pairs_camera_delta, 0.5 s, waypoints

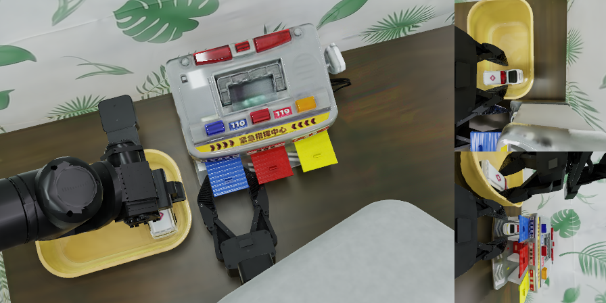R -3 39 984, -26 -86 43, 96 -27 5, 53. L -123 84 981, -1 16 99, 97 -24 4, 55. Camera 1013, 0 -19 -98

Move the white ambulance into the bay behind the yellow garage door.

R: position x=+4 y=+17 z=-3 rotation rx=+0.0 ry=+0.1 rz=-0.1 grip=+1 | L: position x=+0 y=+0 z=+2 rotation rx=+0.0 ry=+0.0 rz=+0.0 grip=+1
